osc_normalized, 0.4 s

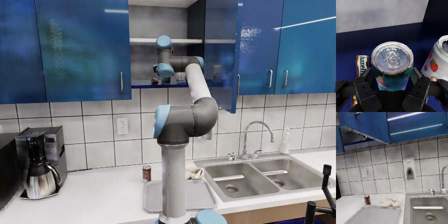R 677 34 700, 79 -20 -58, -24 -97 0, 67. Camera -686 313 784, 95 -20 -22, -21 -98 0

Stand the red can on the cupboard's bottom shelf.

[-0.017, 0.008, 0.046, 0.000, 0.000, 0.000, -0.87]
